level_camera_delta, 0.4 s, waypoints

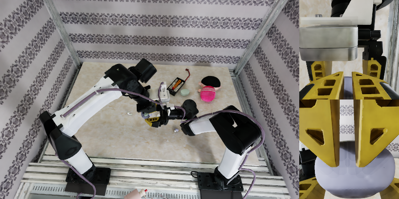R -9 625 358, -99 -9 -6, -6 -1 100, 58. L 19 570 355, 46 89 5, 9 0 -100, 7. Camera 837, 0 82 57, 100 -1 0

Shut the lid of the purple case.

R500500500500500500493 L468506498500501489499
